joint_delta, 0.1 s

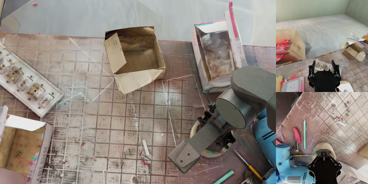R joints 108 43 -129 -107 16 7 61, 355 -170 36, -5 5 -100, 71 71 0, 6. L joints 12 64 -22 -125 -81 54 13, 471 333 212, 80 -23 -56, -26 -96 2, 70. Camera 149 -22 949, 31 3 -95, 9 -100 0

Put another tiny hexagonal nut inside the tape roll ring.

R517506507497509495519509
